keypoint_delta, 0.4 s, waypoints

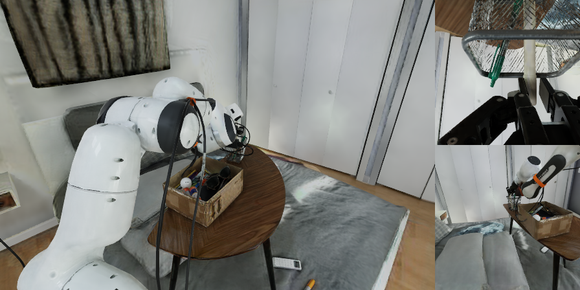R 64 459 1019, 33 64 69, -91 0 43, 21. Camera 590, -2 45 89, 100 5 0

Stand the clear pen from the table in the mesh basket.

R499503497507497500490496507
